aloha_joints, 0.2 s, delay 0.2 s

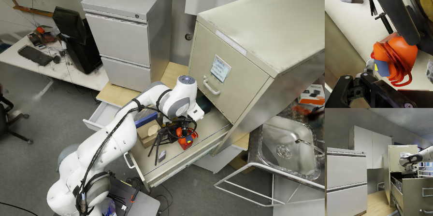R joints -25 9 0 -87 -10 93 46, 526 -286 300, -10 -13 -99, 93 34 -13, 83. Camera 109 -350 1113, 51 24 -83, 42 -91 0
[-0.429, 0.152, 0.005, -1.519, -0.168, 1.623, 0.802, 0.94]

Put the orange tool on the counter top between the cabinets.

[-0.440, 0.138, 0.000, -1.660, -0.172, 1.752, 0.808, 0.95]
